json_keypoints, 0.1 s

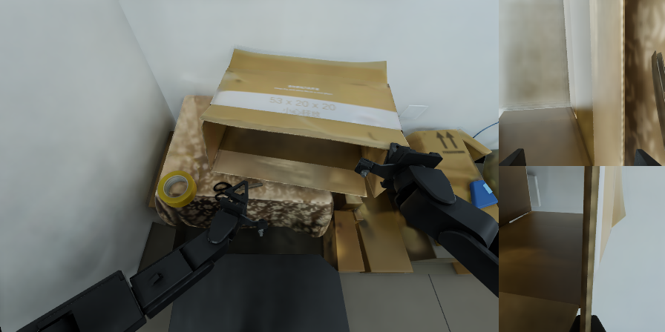R 491 -310 257, 94 -16 -29, 29 -5 96, 4. L 448 50 89, 90 -36 -25, -24 7 -97, 59. Base. Camera 214 26 653, 49 1 -87, 1 -100 -1
{"right": {"points": [377.6, -290.7, 292.5, 487.2, -309.8, 245.9, 494.1, -311.0, 268.6]}, "left": {"points": [340.0, 92.6, 119.5, 438.3, 52.8, 50.8, 457.6, 46.9, 127.2]}, "base": [0.0, 0.0, 0.000]}

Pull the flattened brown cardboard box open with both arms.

{"right": {"points": [378.8, -289.3, 312.3, 488.3, -308.7, 266.2, 494.4, -309.7, 285.2]}, "left": {"points": [345.2, 80.3, 107.1, 441.6, 29.1, 43.2, 458.2, 25.2, 121.3]}}
